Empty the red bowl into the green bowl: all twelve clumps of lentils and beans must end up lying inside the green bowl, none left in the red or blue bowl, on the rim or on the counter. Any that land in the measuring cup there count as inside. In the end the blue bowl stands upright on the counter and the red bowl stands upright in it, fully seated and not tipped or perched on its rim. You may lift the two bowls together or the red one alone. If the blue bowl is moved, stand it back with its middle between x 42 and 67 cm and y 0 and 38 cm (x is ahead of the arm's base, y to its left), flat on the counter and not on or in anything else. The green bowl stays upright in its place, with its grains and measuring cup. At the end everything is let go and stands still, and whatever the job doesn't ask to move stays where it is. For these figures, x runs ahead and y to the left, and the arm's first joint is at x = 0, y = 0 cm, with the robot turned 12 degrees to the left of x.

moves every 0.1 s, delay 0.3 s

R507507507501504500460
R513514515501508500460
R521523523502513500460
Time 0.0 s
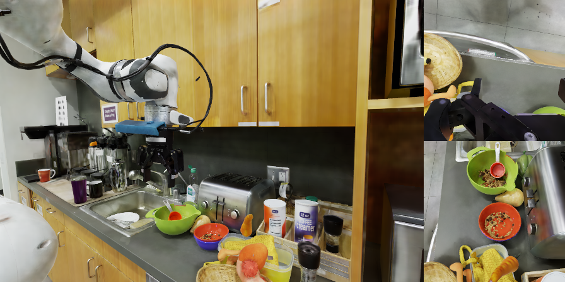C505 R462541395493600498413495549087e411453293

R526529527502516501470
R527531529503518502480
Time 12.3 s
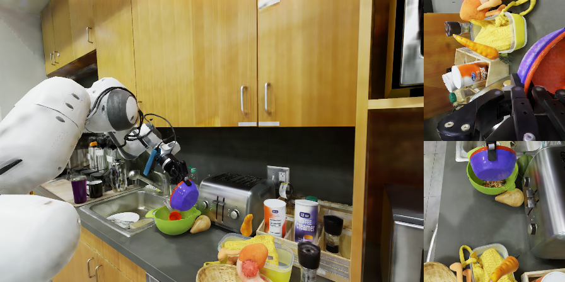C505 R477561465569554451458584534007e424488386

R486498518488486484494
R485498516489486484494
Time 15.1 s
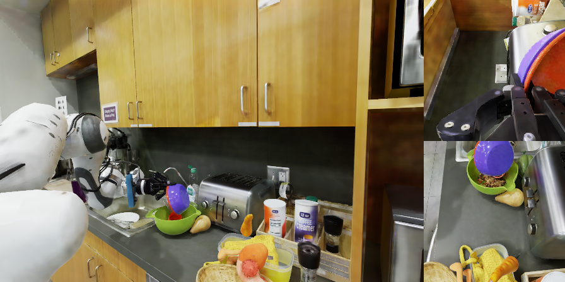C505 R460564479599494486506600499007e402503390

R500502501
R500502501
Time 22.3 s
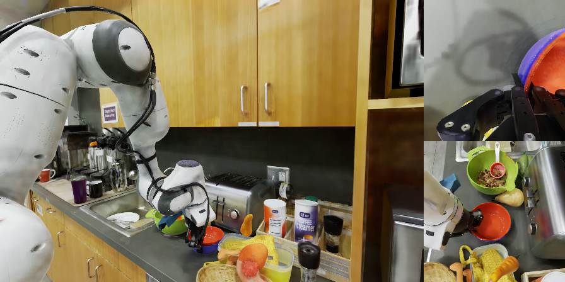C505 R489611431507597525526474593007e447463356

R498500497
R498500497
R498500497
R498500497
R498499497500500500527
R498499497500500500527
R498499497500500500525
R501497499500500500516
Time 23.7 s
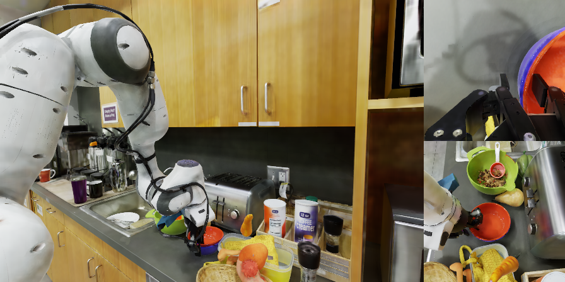C505 R488609430508596525526474593033e445461353

R489437479499501501540
R489448480499501501540
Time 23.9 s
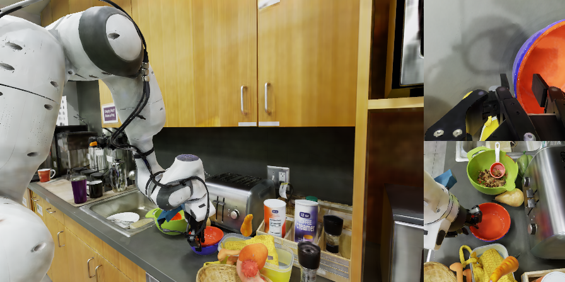C505 R489601429507596526525473593035e442458348

R491468485498501501540
R493484489498501501535
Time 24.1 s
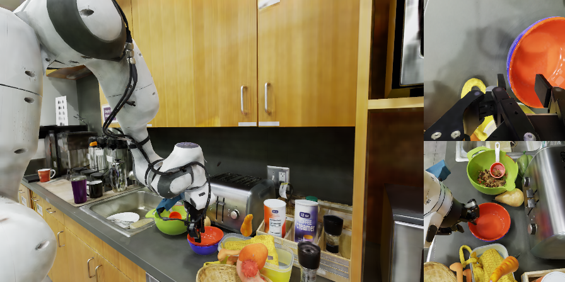C505 R489591427507596526525473593042e438454339

R495495493498502501525
R497500496497502500516
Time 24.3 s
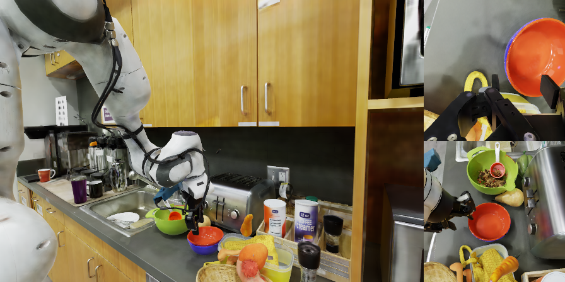C505 R487585425507596527525472593061e434451333

R498500498497501500507
hold
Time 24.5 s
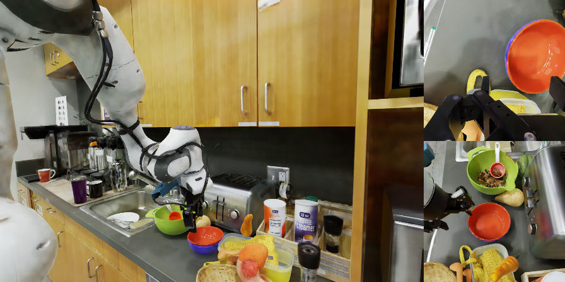C505 R487583424507596527525472593080e433451331

hold
R500498500
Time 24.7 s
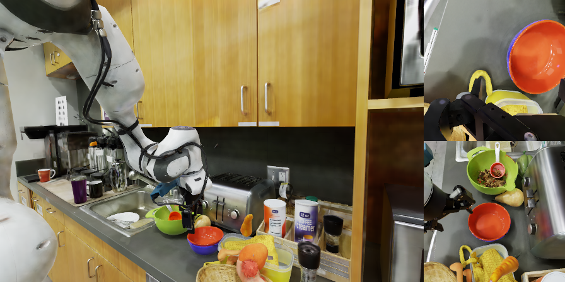C505 R486584423507596526525473593087e433451330

R501498501
R501498502
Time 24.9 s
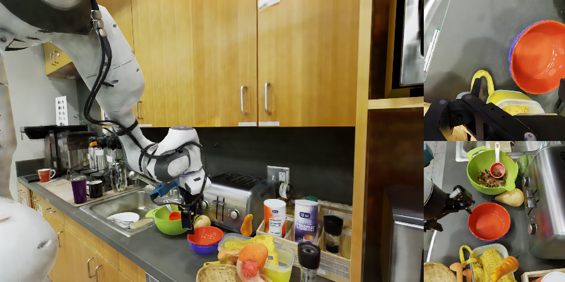C505 R486584423507597525526474593087e433451330

R501498502
R501499502
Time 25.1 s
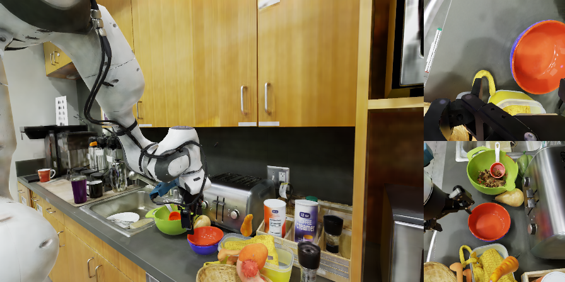C505 R486584423507597524526475593087e433451330

hold
hold
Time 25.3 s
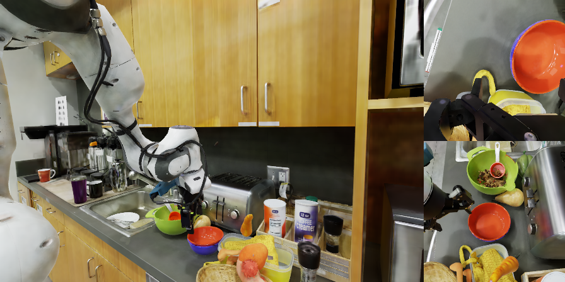C505 R486583423507597524526475593087e433451330

hold
hold
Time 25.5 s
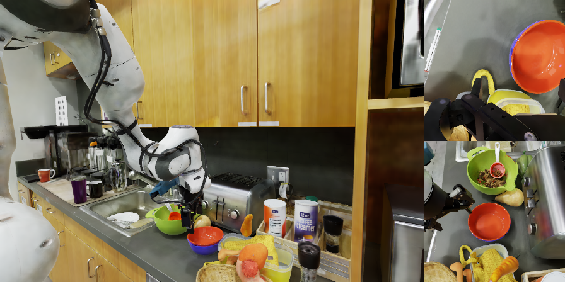C505 R486583423507597524526475593087e433450330

hold
hold
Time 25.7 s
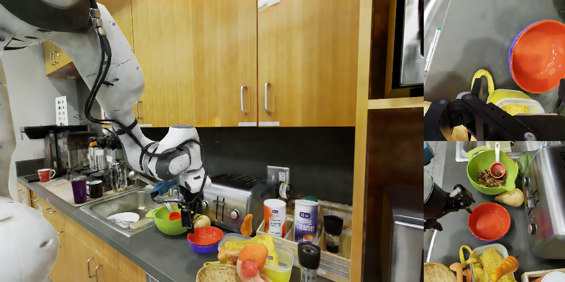C505 R486583423507597524526474593087e433450330

hold
hold
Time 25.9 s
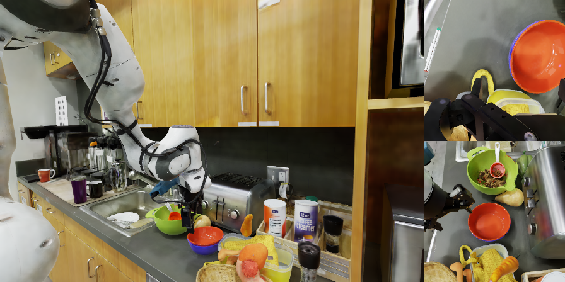C505 R486583423507597524526474593087e433450330

hold
hold
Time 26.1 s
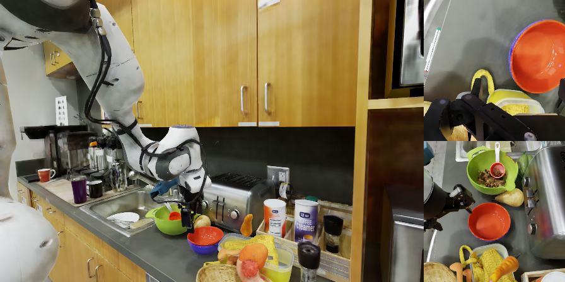C505 R486583423507597524526474593087e433450330

hold
hold
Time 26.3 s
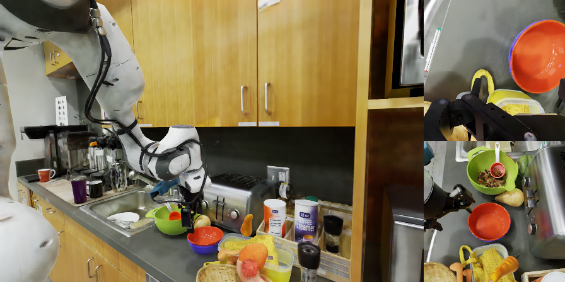C505 R486583423507597524526474593087e433450330

hold
hold
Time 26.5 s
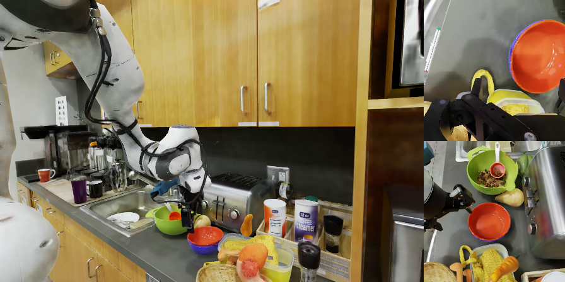C505 R486583423507597524526474593087e433450330

done
